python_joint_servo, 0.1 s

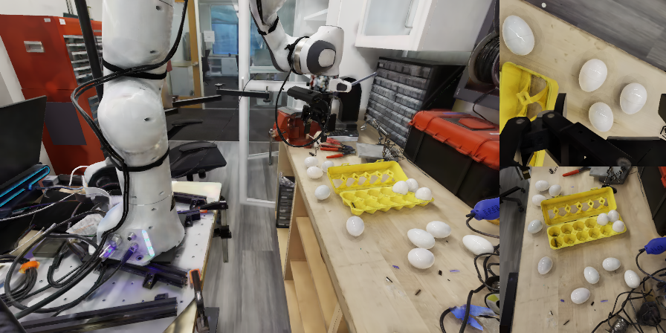R joints 23 13 13 -119 -4 133 13, 474 338 165, 0 0 -100, -42 91 0, 88. Camera 226 -481 478, 2 88 -47, 100 -1 2
arm.servo_j([0.402, 0.228, 0.222, -2.074, -0.076, 2.321, 0.226])
arm.gripper.move(0.088)

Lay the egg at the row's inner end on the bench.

finish()
